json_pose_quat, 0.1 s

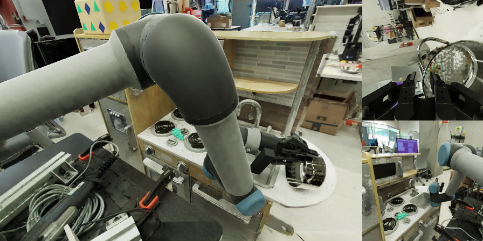R 683 -379 123, 44 -87 -23, 5 28 -96, 24. Camera 163 -341 514, 64 55 -54, 62 -78 -5
{"arm": {"position": [0.683, -0.379, 0.123], "rotation": [0.198, -0.115, 0.775, -0.588], "gripper": 0.024}}

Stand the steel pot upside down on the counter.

{"arm": {"position": [0.673, -0.360, 0.129], "rotation": [0.198, -0.115, 0.777, -0.587], "gripper": 0.046}}
